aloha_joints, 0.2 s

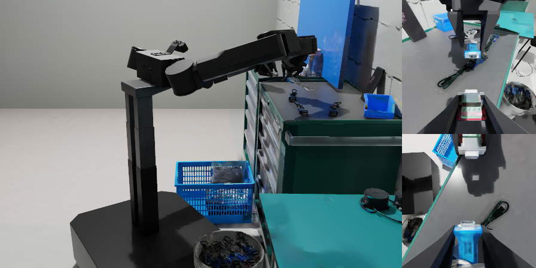R joints 66 142 -57 -53 -104 77 52, 641 -248 88, 3 43 -90, 100 -5 1, 32. L joints 70 0 -41 49 71 -57 -55, 651 -139 85, -5 -94 -34, -100 6 -1, 30. Torso joints 159. Base. Camera -712 -1652 509, 50 80 -34, 85 -53 0
[1.230, 0.006, -0.713, 0.858, 1.232, -0.990, -0.953, 0.30, 1.157, 2.487, -1.001, -0.921, -1.808, 1.348, 0.914, 0.32, 0.159, 0.000, 0.000, 0.000]

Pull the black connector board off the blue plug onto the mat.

[1.230, 0.006, -0.713, 0.866, 1.238, -0.991, -0.956, 0.10, 1.157, 2.487, -1.001, -0.921, -1.802, 1.348, 0.914, 0.10, 0.159, 0.000, 0.000, 0.000]
